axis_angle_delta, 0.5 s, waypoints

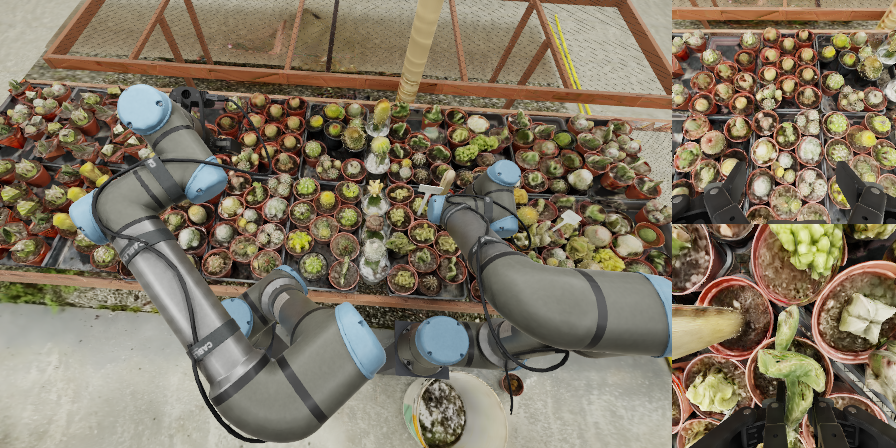R 427 -370 799, 10 10 -99, -68 -72 -15, 22. L 376 329 1133, 49 1 -87, 1 -100 0, 88. Camera -134 4 1767, 46 2 -89, 7 -100 2

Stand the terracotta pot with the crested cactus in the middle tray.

right position: -0.2 0.0 0.1; rotation: 0.12 0.99 0.00 0.5; gripper: 4.2
